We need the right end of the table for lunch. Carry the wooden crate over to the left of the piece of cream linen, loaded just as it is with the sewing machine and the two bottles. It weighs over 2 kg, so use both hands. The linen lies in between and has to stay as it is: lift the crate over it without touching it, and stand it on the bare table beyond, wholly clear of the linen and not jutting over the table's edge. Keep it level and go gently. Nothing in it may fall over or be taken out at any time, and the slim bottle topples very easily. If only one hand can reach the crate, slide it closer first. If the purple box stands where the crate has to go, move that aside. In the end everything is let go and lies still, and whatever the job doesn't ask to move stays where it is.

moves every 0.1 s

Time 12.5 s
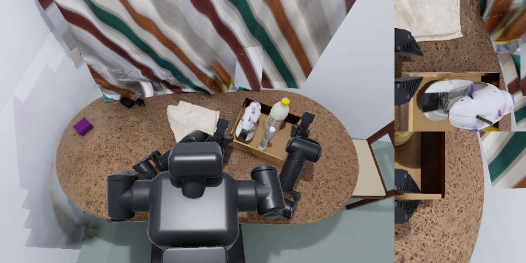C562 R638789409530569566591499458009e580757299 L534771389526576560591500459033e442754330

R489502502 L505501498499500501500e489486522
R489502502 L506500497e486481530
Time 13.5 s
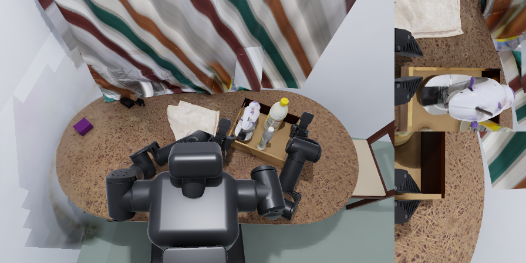C562 R636789409531569566591499458009e581757298 L536771388526576559591500459033e438749338

R493502502 Le502503496
R493502502 Le502503496
R493502502 Le502503496
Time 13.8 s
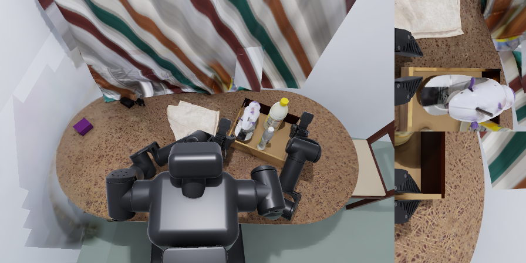C562 R636789409531569566591499458009e581757298 L536771388526576559591500459033e438749338

R493502502 L501503503499500500489
R494502502 L502506505499501500489
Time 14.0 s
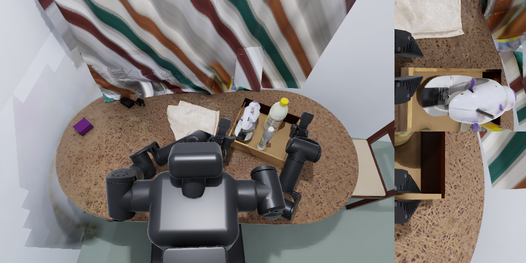C562 R636789409531569566591499458009e581757298 L536772388526577558591500459028e438749338

R494502502 L507512511498501501492e498487515
R495502502 L509517515497501502500e500483519
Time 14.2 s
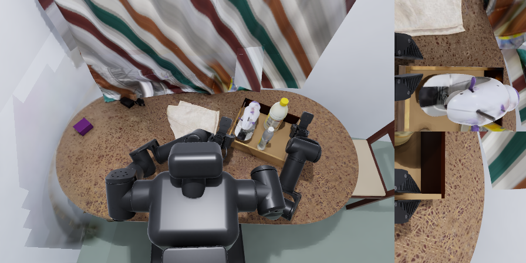C562 R636789409531569566591499458009e581757298 L538775391526578557591499459024e438747341

R495502502 L508519518
R496502501 L508517514498501501500
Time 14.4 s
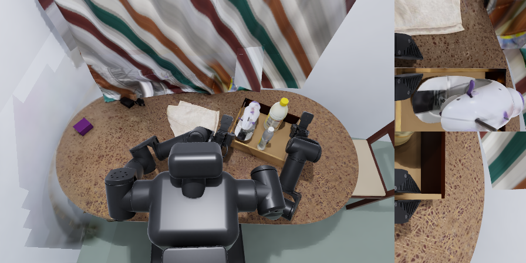C562 R636789409531569566591499458009e581756297 L539779394525579556591500458023e439744343

R496502501e507497495 L507511507
R496502501e508497495 L505508506e499489511
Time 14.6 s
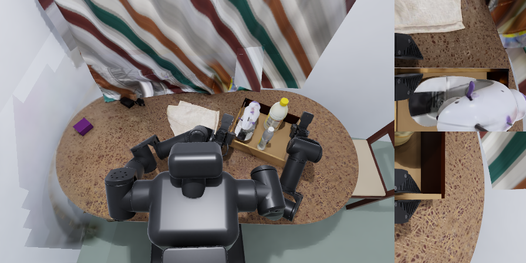C562 R636789409530569566591500458009e582756297 L540781396526580554591499458023e439743344

R497502501 L505509505e498488512
R497502501 L502509506
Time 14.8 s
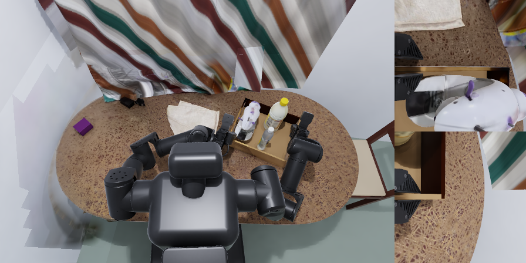C562 R636789409530569566591499459009e583756296 L541783397526580554591499458023e439741346

R497502501 L502508504
R497502500 L503506503
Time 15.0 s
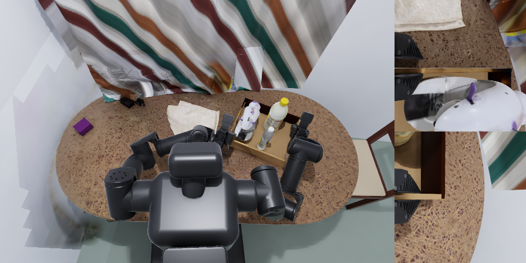C562 R636789409530569566591499459009e583756296 L541784398525580555591500458023e439741347

R498502500 L504505502
R498502500e508497495 L504505502e500492507
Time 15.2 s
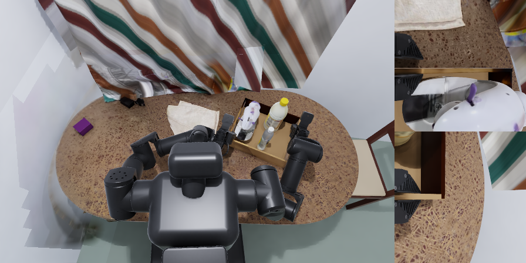C562 R636789409530569566591500459009e583756296 L541786399526580554591499458023e439740347

R498502500e509496495 L504504501e499490509
R499502500 L501504503
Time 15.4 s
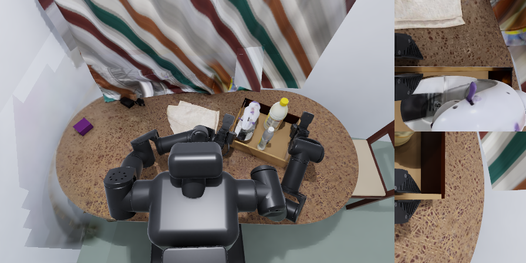C562 R636789409530569566591500459009e585755295 L542786399526580555591500458023e439739349

R499502500 L501503501
R499502499
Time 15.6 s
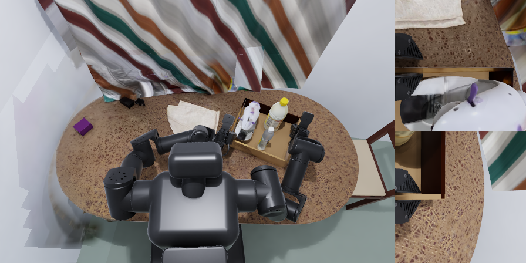C562 R636789410530569566591500459009e585755295 L542787399525580555591500458023e439739349

R499502499
R499502499
R499502499
R499502499
R499502499
R499502499
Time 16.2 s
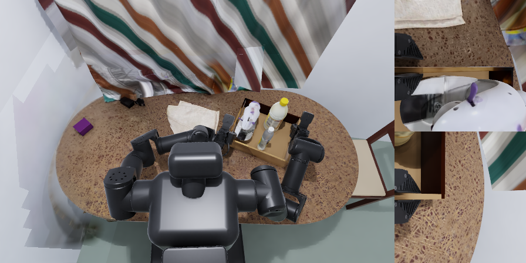C562 R636789410530569566591500459009e585755295 L542787399526580555591500458023e439738349

R499502499 L502499499500500500477
R499502499 L504499498500500500477
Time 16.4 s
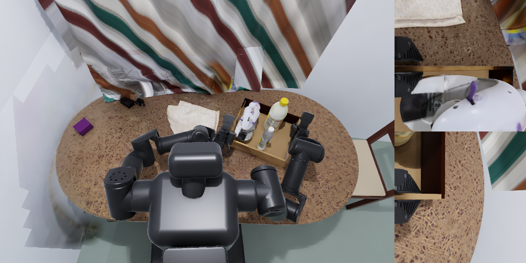C562 R636789410529569566591500459010e585755295 L543787399526580554591500458013e439738349

R499502499 L503500498500500500485
R499502499 L500500501500500500492
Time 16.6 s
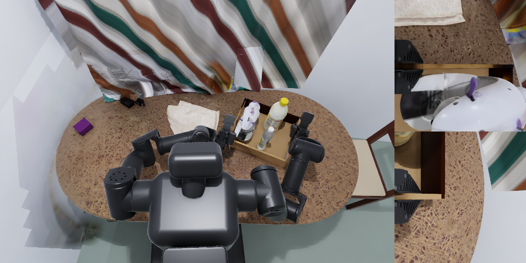C562 R636789410529569566591500459010e585755295 L543787399526580554591500458009e440738349

R499502499 L500500501500500500492
L500500501500500500492
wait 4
R500500500 L500499501
R500498500 L500497500
R499494500 L500492500
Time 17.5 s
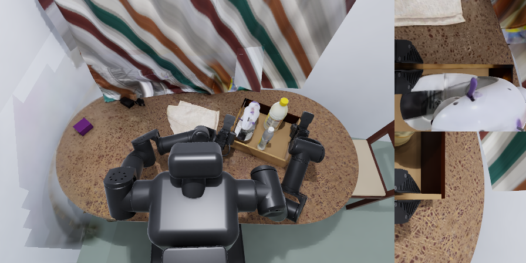C562 R636789409529569566591500459010e585755295 L543787398525580554591500458009e440738349

R499489500 L499488500
R500482501 L500482501e497488510
